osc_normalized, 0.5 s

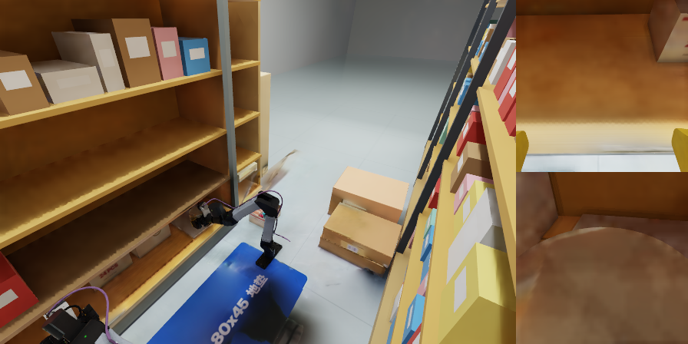R 419 -255 74, 95 14 -27, 15 -99 1, 87. L 276 452 178, 84 2 -55, 3 -100 0, 93. Camera -503 427 1073, 49 -69 -53, -82 -58 0

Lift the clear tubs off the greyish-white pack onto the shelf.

[0.038, 0.371, -0.001, -0.011, -0.004, 0.049, -0.79, 0.000, 0.000, 0.000, 0.000, 0.000, 0.000, -1.00]
